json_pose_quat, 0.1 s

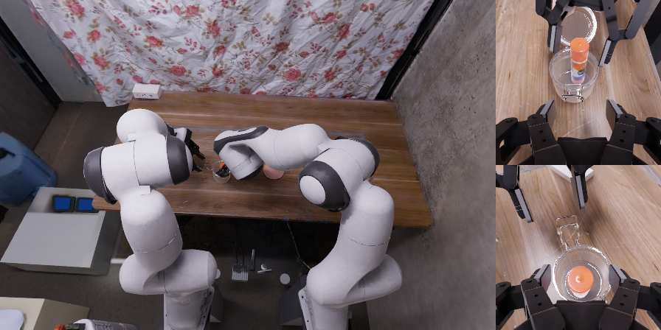R 485 161 105, 21 57 -80, 93 -37 -1, 64. L 488 255 118, -5 -63 -78, -100 4 4, 56. Camera -146 45 1141, 53 0 -85, 4 -100 2
{"right": {"position": [0.485, 0.161, 0.105], "rotation": [0.185, -0.786, -0.530, -0.260], "gripper": 0.064}, "left": {"position": [0.488, 0.255, 0.118], "rotation": [0.253, 0.657, -0.676, 0.219], "gripper": 0.056}}

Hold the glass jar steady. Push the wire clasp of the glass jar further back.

{"right": {"position": [0.491, 0.164, 0.108], "rotation": [0.183, -0.783, -0.531, -0.267]}, "left": {"position": [0.495, 0.250, 0.117], "rotation": [0.247, 0.654, -0.675, 0.236]}}
